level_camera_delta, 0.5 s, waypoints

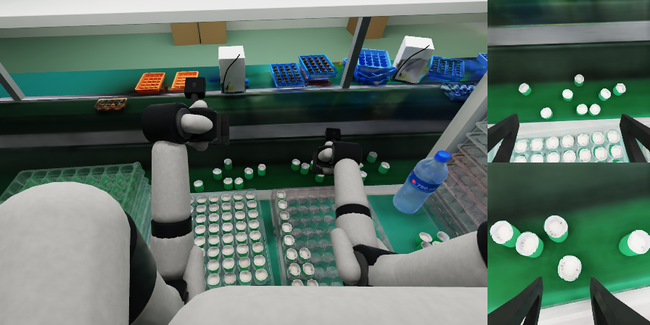R 259 595 557, 9 80 60, 99 1 -16, 41. L -107 377 482, 1 66 75, 100 0 -1, 89. Base. Camera 673, -1 71 70, 100 2 0

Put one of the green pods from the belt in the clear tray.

R507518511498504498501 L500500500 B500500500
